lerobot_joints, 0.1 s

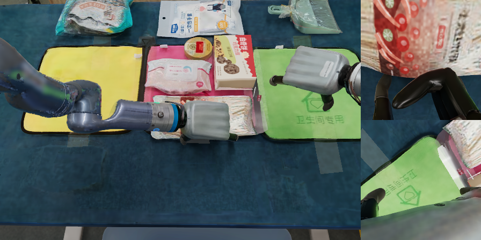R joints 43 -60 15 -86 -118 33 -6, 432 -237 112, 15 -10 -98, 57 82 0, 104, tips 4 67 145, 4 161 145, -14 84 91, -31 83 84, -45 82 69. L joints -76 -97 8 -60 105 44 5, 372 -33 16, -4 -2 -100, 9 -100 1, 97, tips 12 66 141, 20 154 143, 32 81 98, 42 80 77, 56 83 63. Camera 8 -1 695, 52 4 -85, 2 -100 -3
{"right_j1.pos": 42.7, "right_j2.pos": -60.2, "right_j3.pos": 14.6, "right_j4.pos": -86.0, "right_j5.pos": -117.9, "right_j6.pos": 33.4, "right_j7.pos": -6.2, "right_grip.pos": 100, "right_thumb_x.pos": 4.3, "right_thumb_y.pos": 66.7, "right_thumb_z.pos": 144.6, "right_index_x.pos": 4.2, "right_index_y.pos": 161.2, "right_index_z.pos": 145.3, "right_middle_x.pos": -13.5, "right_middle_y.pos": 84.1, "right_middle_z.pos": 91.4, "right_ring_x.pos": -31.1, "right_ring_y.pos": 83.2, "right_ring_z.pos": 83.6, "right_little_x.pos": -44.9, "right_little_y.pos": 82.2, "right_little_z.pos": 69.1, "left_j1.pos": -76.4, "left_j2.pos": -97.5, "left_j3.pos": 8.1, "left_j4.pos": -60.2, "left_j5.pos": 104.6, "left_j6.pos": 43.9, "left_j7.pos": 5.0, "left_grip.pos": 95, "left_thumb_x.pos": 11.6, "left_thumb_y.pos": 65.9, "left_thumb_z.pos": 140.7, "left_index_x.pos": 20.5, "left_index_y.pos": 154.0, "left_index_z.pos": 143.4, "left_middle_x.pos": 32.1, "left_middle_y.pos": 80.9, "left_middle_z.pos": 98.2, "left_ring_x.pos": 42.5, "left_ring_y.pos": 80.2, "left_ring_z.pos": 77.3, "left_little_x.pos": 56.1, "left_little_y.pos": 82.8, "left_little_z.pos": 63.4}

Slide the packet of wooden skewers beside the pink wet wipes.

{"right_j1.pos": 42.7, "right_j2.pos": -60.2, "right_j3.pos": 14.6, "right_j4.pos": -86.0, "right_j5.pos": -117.9, "right_j6.pos": 33.4, "right_j7.pos": -6.2, "right_grip.pos": 100, "right_thumb_x.pos": 4.3, "right_thumb_y.pos": 66.7, "right_thumb_z.pos": 144.6, "right_index_x.pos": 4.2, "right_index_y.pos": 161.2, "right_index_z.pos": 145.3, "right_middle_x.pos": -13.5, "right_middle_y.pos": 84.1, "right_middle_z.pos": 91.4, "right_ring_x.pos": -31.1, "right_ring_y.pos": 83.2, "right_ring_z.pos": 83.6, "right_little_x.pos": -44.9, "right_little_y.pos": 82.2, "right_little_z.pos": 69.1, "left_j1.pos": -76.9, "left_j2.pos": -97.9, "left_j3.pos": 8.7, "left_j4.pos": -58.5, "left_j5.pos": 105.3, "left_j6.pos": 44.5, "left_j7.pos": 3.4, "left_grip.pos": 100, "left_thumb_x.pos": 11.6, "left_thumb_y.pos": 66.0, "left_thumb_z.pos": 140.6, "left_index_x.pos": 20.5, "left_index_y.pos": 154.0, "left_index_z.pos": 143.4, "left_middle_x.pos": 32.1, "left_middle_y.pos": 80.9, "left_middle_z.pos": 98.2, "left_ring_x.pos": 42.5, "left_ring_y.pos": 80.2, "left_ring_z.pos": 77.3, "left_little_x.pos": 56.1, "left_little_y.pos": 82.8, "left_little_z.pos": 63.4}
